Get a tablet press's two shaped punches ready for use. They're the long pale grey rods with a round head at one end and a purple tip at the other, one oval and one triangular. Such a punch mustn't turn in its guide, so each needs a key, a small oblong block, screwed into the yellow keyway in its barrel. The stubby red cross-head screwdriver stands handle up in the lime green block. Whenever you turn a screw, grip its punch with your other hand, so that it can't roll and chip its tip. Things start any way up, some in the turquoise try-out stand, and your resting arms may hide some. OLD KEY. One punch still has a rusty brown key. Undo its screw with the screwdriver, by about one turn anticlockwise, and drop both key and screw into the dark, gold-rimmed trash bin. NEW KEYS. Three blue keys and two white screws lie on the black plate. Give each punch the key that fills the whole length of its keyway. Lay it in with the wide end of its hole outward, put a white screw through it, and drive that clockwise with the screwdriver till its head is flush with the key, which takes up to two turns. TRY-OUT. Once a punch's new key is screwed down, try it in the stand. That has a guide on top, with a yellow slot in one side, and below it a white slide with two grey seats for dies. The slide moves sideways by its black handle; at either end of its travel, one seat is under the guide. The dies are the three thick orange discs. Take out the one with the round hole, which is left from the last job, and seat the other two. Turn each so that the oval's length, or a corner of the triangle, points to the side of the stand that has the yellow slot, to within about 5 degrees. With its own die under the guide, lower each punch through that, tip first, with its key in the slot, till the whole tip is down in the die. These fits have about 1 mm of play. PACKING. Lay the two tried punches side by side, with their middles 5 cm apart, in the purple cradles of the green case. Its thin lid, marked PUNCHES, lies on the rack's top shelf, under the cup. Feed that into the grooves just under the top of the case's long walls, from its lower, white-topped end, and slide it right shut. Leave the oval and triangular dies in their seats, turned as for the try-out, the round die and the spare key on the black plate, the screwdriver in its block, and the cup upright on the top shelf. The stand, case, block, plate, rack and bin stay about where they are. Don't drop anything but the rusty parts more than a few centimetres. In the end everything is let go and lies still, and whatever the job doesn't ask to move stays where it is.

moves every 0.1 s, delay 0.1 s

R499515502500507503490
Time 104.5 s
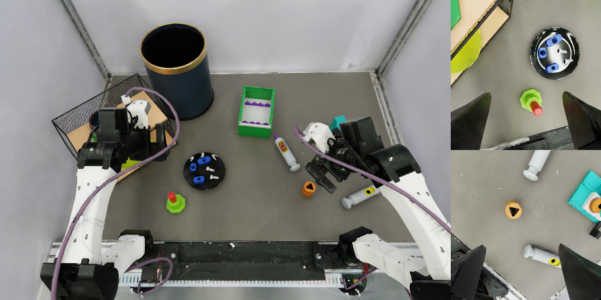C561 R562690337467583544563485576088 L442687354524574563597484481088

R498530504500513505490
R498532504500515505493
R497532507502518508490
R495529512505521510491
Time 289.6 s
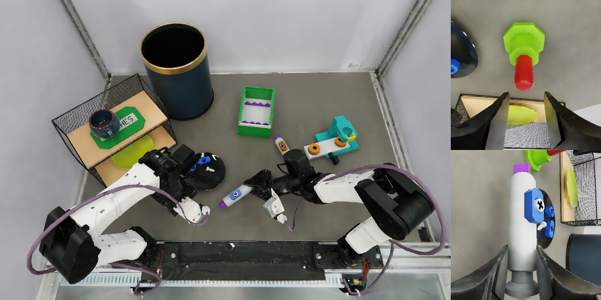C561 R508723336407534485463419545032 L450717329500600501434500425043

L500507500
L500514501
L500519501
L501518503500499500500
L502514504
L503509505
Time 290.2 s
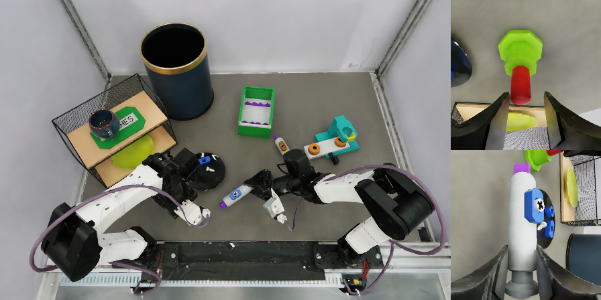C561 R508723336407534485463419545032 L450723329498600499434498425043

L502508504
L502508503
L501509502
L501510502
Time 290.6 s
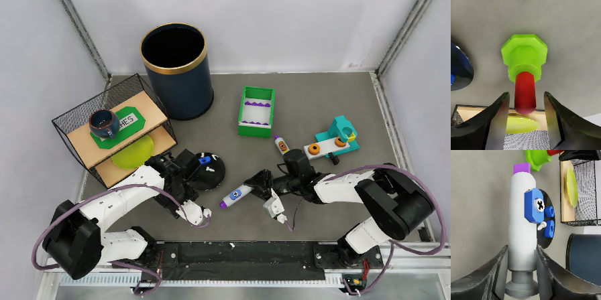C561 R508723336407534485463419545032 L450725330499600500434499425043

L501509502
L501506502
L501503502
hold
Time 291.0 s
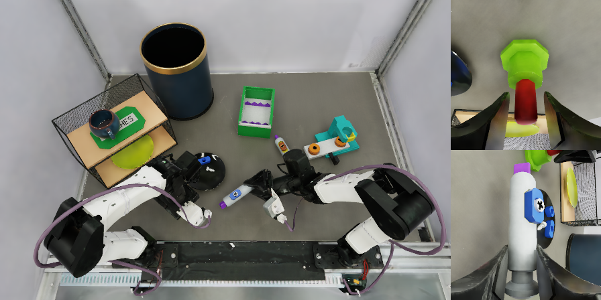C561 R508723336407534485463419545032 L450727330499600500434499425043

hold
hold
L499500500500499500460
L499500500500499500460
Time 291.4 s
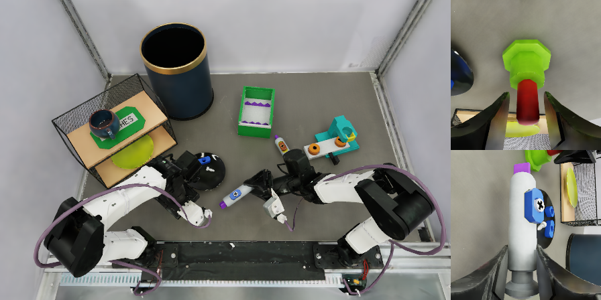C561 R508723336407534485463419545032 L451727330499600500434500425027

L499500500500499500468
L499500500500499500479
L499500500500499500478
L499500500500499500478
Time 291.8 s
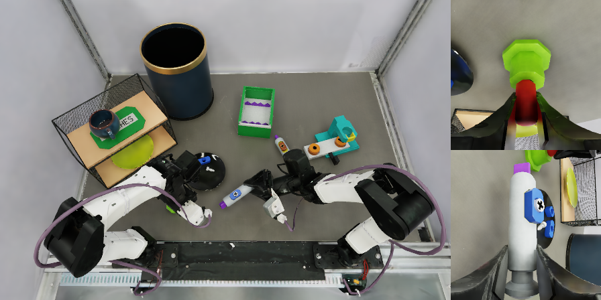C561 R508723336407534485463419545032 L450727330500600500435500424022

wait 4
R507499504497507497490 L500495500
R513497508495514494490 L500490499
R517495510493521491490 L500484499
R519492512492525490490 L501479500
R518493510491527489490 L502473502
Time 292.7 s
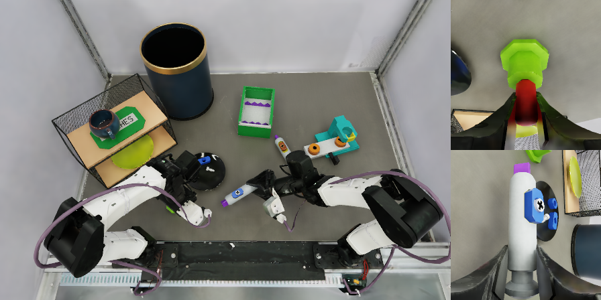C561 R511721337407538495466422553032 L450726330499600499435499424022

R519499507489529487490 L502471502
R520502505488530486490 L501471501
R520502505488531486490 L501472500
R521502506490532487490 L497465502502496498490
